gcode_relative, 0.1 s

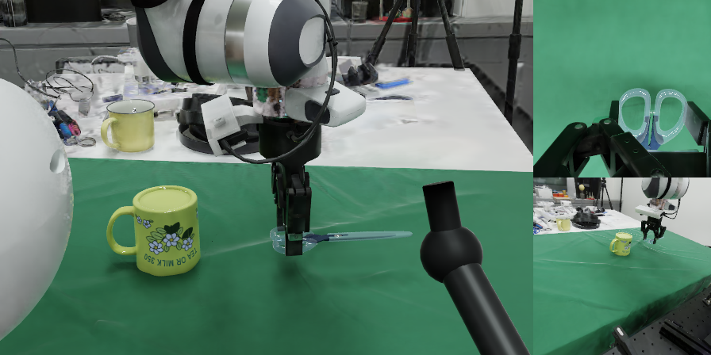R 527 -189 58, -1 0 -100, 98 20 -1, 62. Camera -217 -205 464, 92 5 -40, 6 -100 0

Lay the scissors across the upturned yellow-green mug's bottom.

G91 G1 X0.0 Y-0.4 Z-0.1 A0.0 B0.0 C0.0 S22.6
